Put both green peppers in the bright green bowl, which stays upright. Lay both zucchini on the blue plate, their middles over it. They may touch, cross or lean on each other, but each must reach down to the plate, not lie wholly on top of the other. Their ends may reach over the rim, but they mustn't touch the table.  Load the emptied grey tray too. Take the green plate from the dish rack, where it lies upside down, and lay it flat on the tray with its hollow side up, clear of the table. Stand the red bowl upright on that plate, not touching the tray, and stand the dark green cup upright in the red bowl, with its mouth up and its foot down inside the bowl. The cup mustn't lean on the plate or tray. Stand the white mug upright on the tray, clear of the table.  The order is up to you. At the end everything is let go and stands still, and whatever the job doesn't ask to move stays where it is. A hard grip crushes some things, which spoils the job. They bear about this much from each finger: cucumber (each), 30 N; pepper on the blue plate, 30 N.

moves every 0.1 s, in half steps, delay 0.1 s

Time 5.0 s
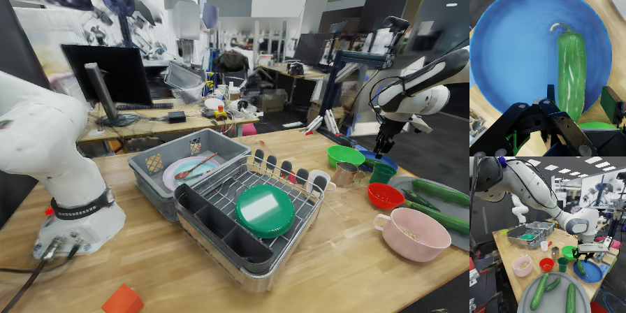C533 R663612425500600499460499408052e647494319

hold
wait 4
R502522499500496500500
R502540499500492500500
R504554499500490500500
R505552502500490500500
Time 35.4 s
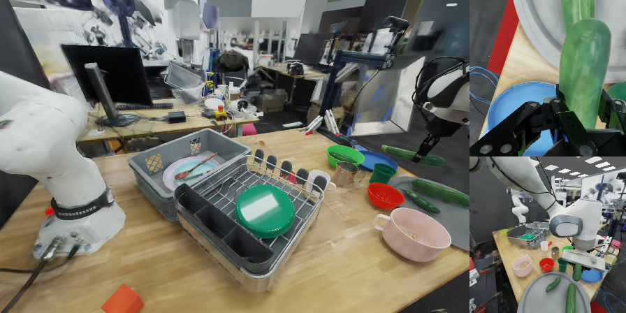C533 R682602404495600504426499433035e655472307

R513546614494504496500
R509544599
R509554599497504497500
R510564600
R510566596497504497500
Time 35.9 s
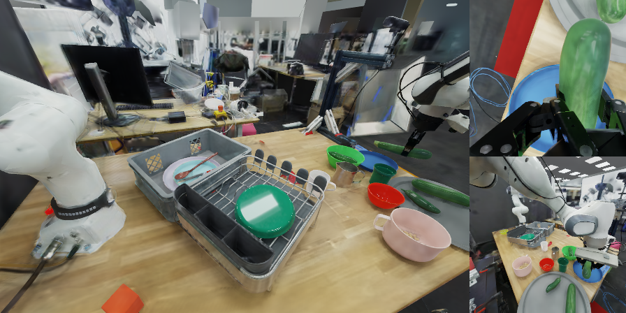C533 R683604418497600502424499435035e655485315

R509578580
R506584559
R503586544
R501580534
R499566526501502502500
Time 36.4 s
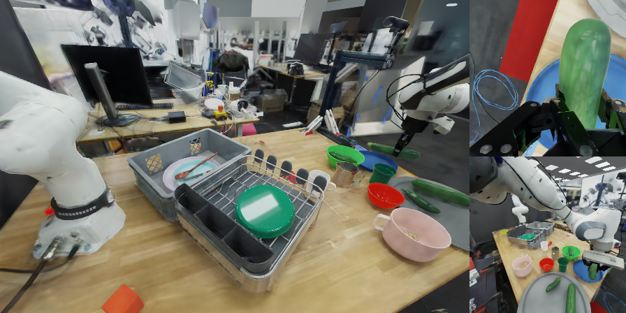C533 R685613427499600501423500437035e656497320

R497558520
R495552517
R495550515
R494550513
R494552513
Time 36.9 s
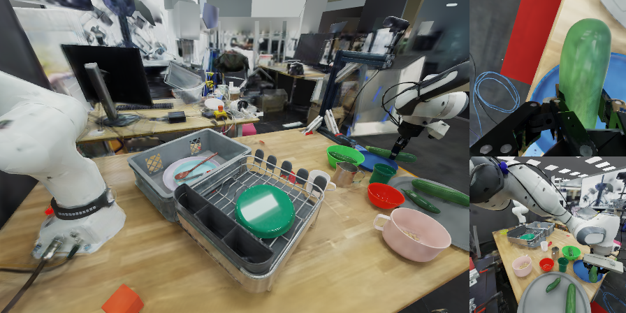C533 R686617428500600501422500437035e657502322

R494552513
R494548513
R492542513
R491538512
R491534512
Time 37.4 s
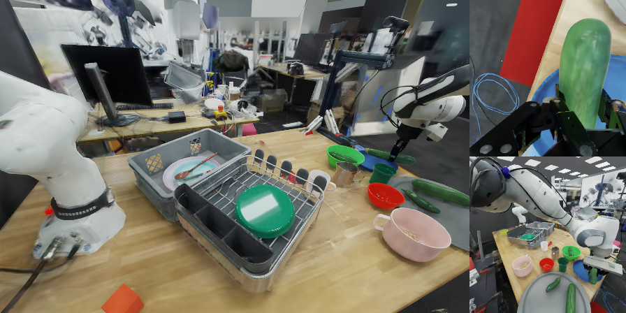C533 R686619428500600500422500437035e657505322

R491534512
R491534512
R491532512
R495524510
R497514510
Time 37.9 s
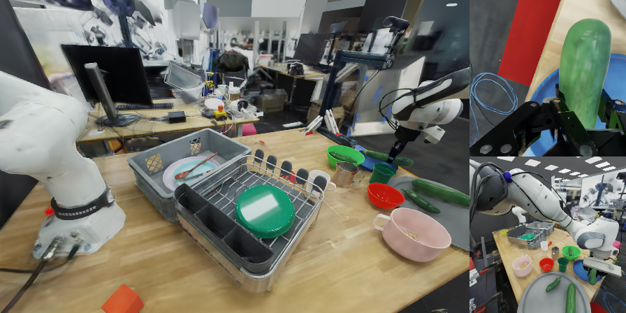C533 R685623428499600500422499437035e658507323

R498502507
R498496505
R497496503
hold
hold
